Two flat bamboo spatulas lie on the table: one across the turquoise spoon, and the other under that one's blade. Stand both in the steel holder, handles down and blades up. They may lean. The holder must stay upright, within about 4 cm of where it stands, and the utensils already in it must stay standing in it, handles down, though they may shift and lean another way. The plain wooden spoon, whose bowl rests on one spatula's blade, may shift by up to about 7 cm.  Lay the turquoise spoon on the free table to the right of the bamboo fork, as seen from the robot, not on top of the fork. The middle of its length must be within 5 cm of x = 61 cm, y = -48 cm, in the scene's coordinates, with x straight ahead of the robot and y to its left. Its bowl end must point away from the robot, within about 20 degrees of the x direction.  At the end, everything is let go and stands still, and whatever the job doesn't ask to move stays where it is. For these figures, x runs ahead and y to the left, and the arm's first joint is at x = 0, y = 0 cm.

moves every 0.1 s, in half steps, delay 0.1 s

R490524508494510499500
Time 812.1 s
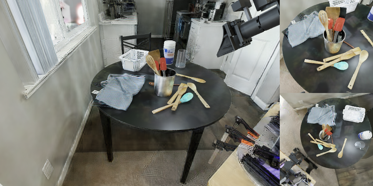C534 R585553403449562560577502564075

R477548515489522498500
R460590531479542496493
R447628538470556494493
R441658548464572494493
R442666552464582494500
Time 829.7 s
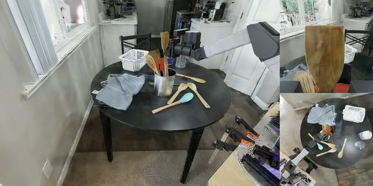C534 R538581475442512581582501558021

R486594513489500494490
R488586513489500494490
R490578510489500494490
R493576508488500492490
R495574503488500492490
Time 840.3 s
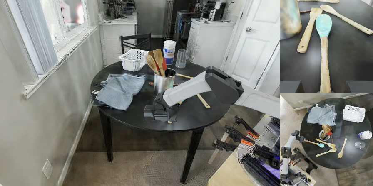C534 R548647409545545577587498450019

R490482502499500506500
R489484505501500506500
R491488504
R493498504
R496504501
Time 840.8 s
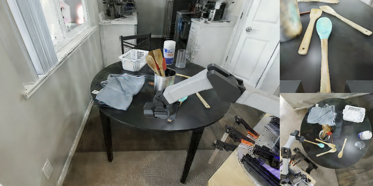C534 R547645409545546576586499450019

R497504503
R496504501
R496504501
hold
hold
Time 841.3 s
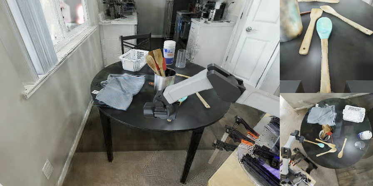C534 R547645409545546577586500450019

R500502500500500500490
hold
R500502500500500500482
R502502500500500498483
R502502500500500498483
R502502500500500498483
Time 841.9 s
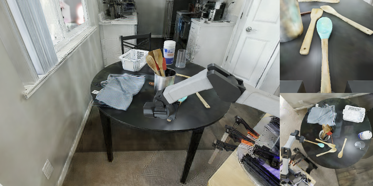C534 R546645410544546577586501450017

R506492499
R508480498
R513452503501500496490
R518424508503500495490
R527398519505498495490
R529382530509496496490
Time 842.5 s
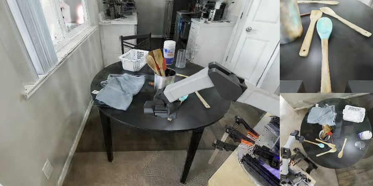C534 R548641409545546576586500450017

R534396542511494495490
R535416550511490495490
R538448553511486495490
R538466553509484496490
R533472556510482500490
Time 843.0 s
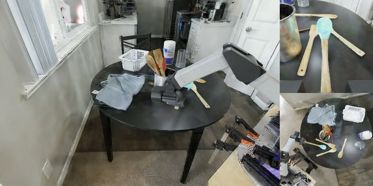C534 R556627415544544578588498452017

R523470560511480502490
R520464565513480505490
R517460568514480507490
R521460569514478507490
R524462571511476506490
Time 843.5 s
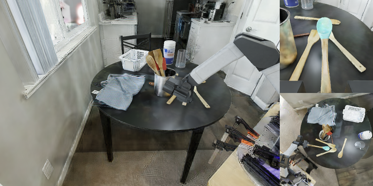C534 R567626424537543583592496461017

R529464576510474506490
R532462581508470508490
R545456593510464508490
R553452603510460508490
R564448617512454508490
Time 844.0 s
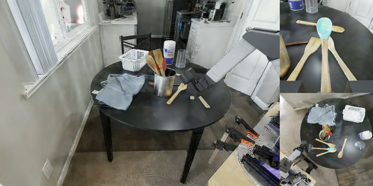C534 R580624437526543586596496473017

R568444626514448509490
R575448627514442507490
R578454622515438505490
R578466616513436503490
R577482608511434502490
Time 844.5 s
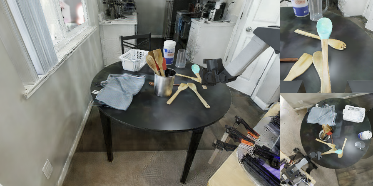C534 R604621460506543590600500493017

R578502606508432500490
R582520603506432501490
R588538593502432498490
R591546587498430498490
R584550578495432497490
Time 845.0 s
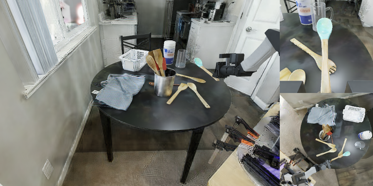C534 R630621485480538590598501521017

R578554569491434498490
R558568549489442498490
R542582532486448501490
R518604508484460503490
R503618495482470504490
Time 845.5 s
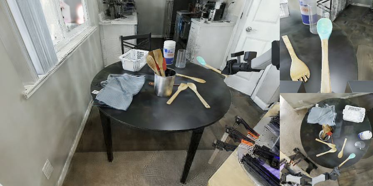C534 R654625505458536583589497546017

R490618484483478506490
R486608485487484505490
R489580486491488504490
R490556490495490503490
R490532494498492502490
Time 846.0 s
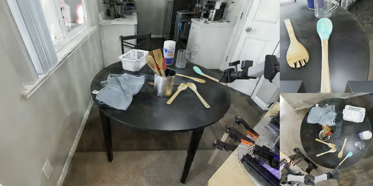C534 R654644505450541576584502554017

R493522495500494502490
R493518495
R492518493
R492518493
R492520493
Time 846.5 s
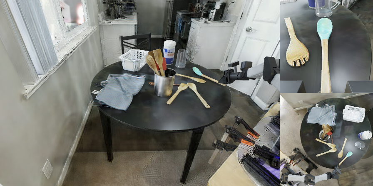C534 R654645505449541576584502555017

R492520493
R492520492
R494518491
R494514493
R497508497
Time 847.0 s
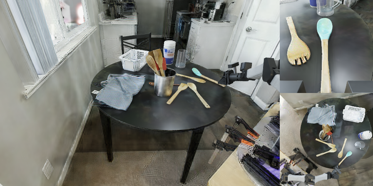C534 R653646505448541575583503556017

R500504498
hold
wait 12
R502502500500500500540
R502502500500500500540
R500502500500500500540
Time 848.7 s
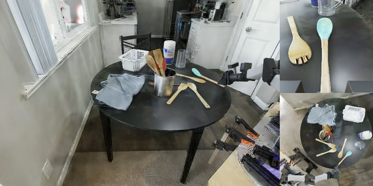C534 R653647504447541574582503557030

R500500500500500500519
R500496502
R500494502
R500494502
R502482500
R502470500
R507446492
R512418489
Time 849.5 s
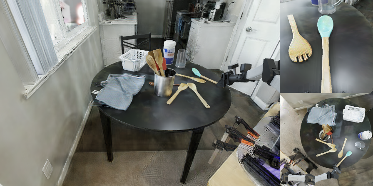C534 R653648503447541574582503557061

R512394479500504500500
R509372476504506499500
R488368466506516499500
R470372464508524498500
R441390456504540499500
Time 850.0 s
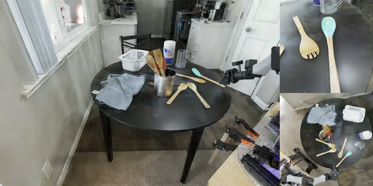C534 R653638493449546573584508553061

R412408452502550500500
R386420445500558502500
R379422444501564504500
R390420446501572504500
R405418447503576505500
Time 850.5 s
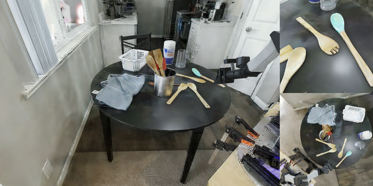C534 R631631475469554578595510530061

R410424446503578505494
R411434438501578506494
R405456429499576506500
R399476413493572508500
R401494403491568506500
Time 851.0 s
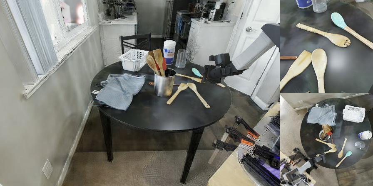C534 R605623463497555583599511496055

R403504400489566505500
R408500414493564504500
R412500423497560503500
R428518422494556499500
R443532416489552496500
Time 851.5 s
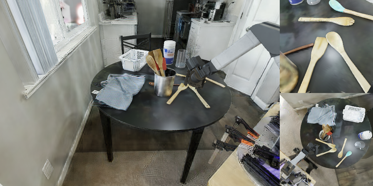C534 R576623447517559579593516468055

R454536430489544494500
R456532446490538494500
R457528472492530493500
R455528491494524493500
R463532508496518493500
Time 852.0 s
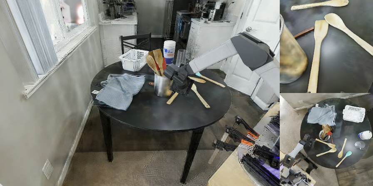C534 R558630439530564571585515450055

R471538517498512492500
R481546516498508490500
R486550513498506490500
R492550510498504492500
R497546505500504492500
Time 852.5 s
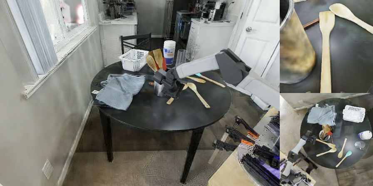C534 R550640444534565568583514445055

R500538502501504494500
R498530502501502496500
R502518502
R502510500
R500506500
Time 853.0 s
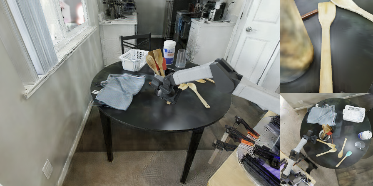C534 R549648445536565567583512445055

R500508502
R502508500
R503508497
R503508497
R503508497
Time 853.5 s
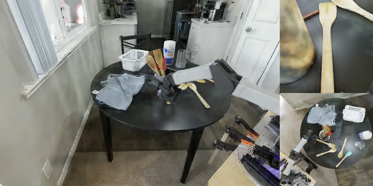C534 R548648445536565568583512445055

R503508497
R503508497
R503506497
R503506497
R503506497
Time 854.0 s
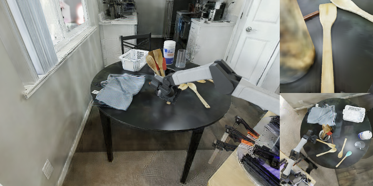C534 R548648445536563568583512445055

R503508497
R503506497
R503506497
R503506497498500498460
R503506497498500498460
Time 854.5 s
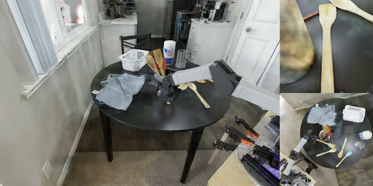C534 R549648445537563568583512445048

R498504500500500502460
R491502504501500506478
R491502504501500506480
R491502504501500506480
R491502504501500506480
R487492497501500506490
R483484489499500506490
R478472466497498507490
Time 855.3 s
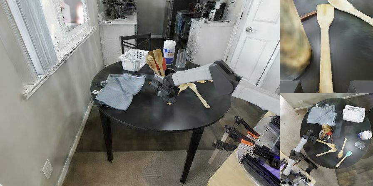C534 R550648444539563568583509444021

R474462444495498505490
R472460410491496504490
R468458382488494501490
R474462362490494500490
R480464363492496502490
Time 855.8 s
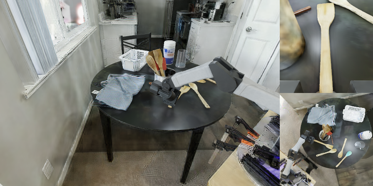C534 R549648433540564566582507444021

R494470378
R502476395499502506490
R501484422501502506490
R497490441504502507490
R493494460502502508490
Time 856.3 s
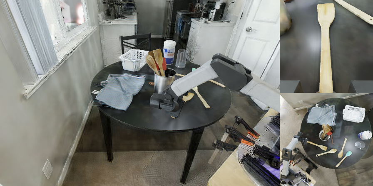C534 R551649412541561568583505445021

R492496465497502507490
R493498467491500504490
R493498467488498503490
R493498467488496503538
R493498467488496503538
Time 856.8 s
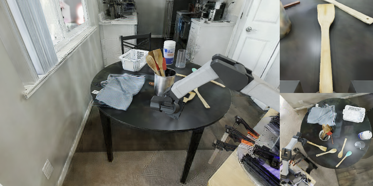C534 R551648412541559569582509444022

R493498467488496503535
R501500465483496498514
R509502465481498496500
R507502468481498498500
R507502468481498498500
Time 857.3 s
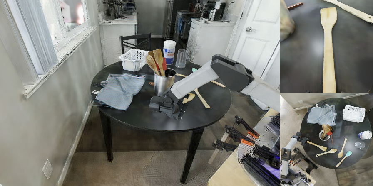C534 R549648412540558571582512445057

R505502468483498498500
R509488474481498498500
R511474477480498500500
R524458497470498504500
R529442518464496512500
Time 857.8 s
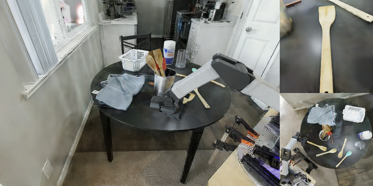C534 R551648409540561568583509444057

R538434561458496522500
R536426601454498535500
R527434625453496545500
R526446629451492549500
R519462617451486549500
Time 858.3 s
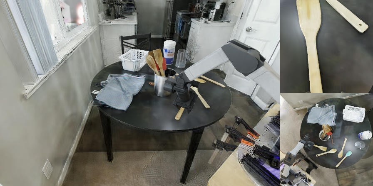C534 R567645421537584540578496437057

R513474606453482549500
R510500574459480538500
R514522538461480527500
R507528503470480515500
R496522491481482508500
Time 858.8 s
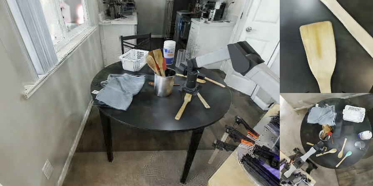C534 R575647442513598517577500437057

R489506496493486506500
R500500500500500500500
hold
hold
hold
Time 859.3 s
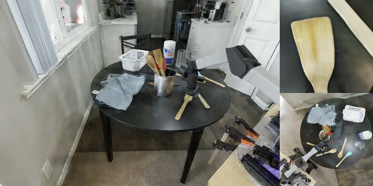C534 R576649441511599511579498438057

R497502505502488500493
R494506510502476500493
R493506508502476498460
R499504504502480498460
R500504502502486498462
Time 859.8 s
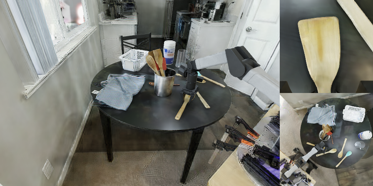C534 R574649443508599512582500442030

R507504496501490494479
R509504496498492492480
R509502496498494492480
R508492498501494494490
R508480498501496494490
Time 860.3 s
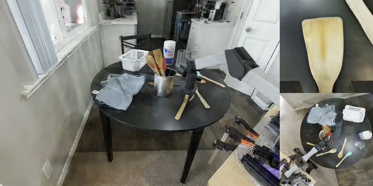C534 R573649443507599512584501446021

R508458498501498496490
R508434498503498495490
R506398499509494494490
R503366503518492496490
R488328519538484504490
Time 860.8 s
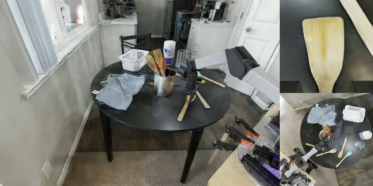C534 R576648439512599508585494448021

R476302538555476510490
R466288552575466514490
R461286564590460517490
R459290566596456518490
R460290568600454517490
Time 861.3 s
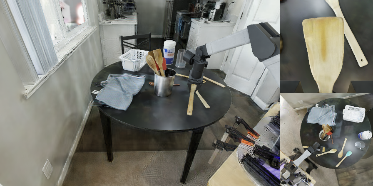C534 R577621435508595532594504466021

R453288578602452519490
R452284582604452518490
R445282588605452520490
R443280588605452520490
R439278587605450520490
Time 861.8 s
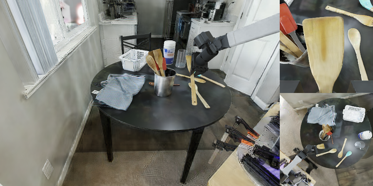C534 R573596441486569570599517503021

R437274579605448520490
R437272575603448521490
R437270569601448521490
R440284570591454521490
R442304572582460519490
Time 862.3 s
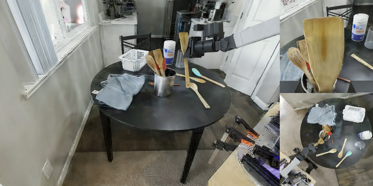C534 R562573454457530585590511541021

R435344580565470518490
R430384583552478515490
R437418575536486513490
R447436567525490511490
R464436551521494512490
